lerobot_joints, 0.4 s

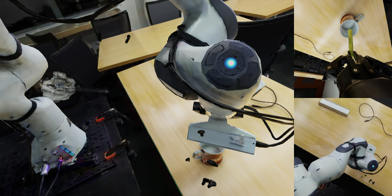R joints -37 19 4 -126 48 142 -118, 519 -243 214, 36 34 -87, -69 73 0, 17. Camera 240 -487 628, 20 72 -66, 89 -41 -18
{"j1.pos": -36.9, "j2.pos": 19.1, "j3.pos": 3.8, "j4.pos": -126.2, "j5.pos": 48.3, "j6.pos": 141.8, "j7.pos": -117.8, "grip.pos": 20}

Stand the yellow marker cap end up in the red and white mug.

{"j1.pos": -37.7, "j2.pos": 31.0, "j3.pos": 5.7, "j4.pos": -122.6, "j5.pos": 55.7, "j6.pos": 147.8, "j7.pos": -127.1, "grip.pos": 0}
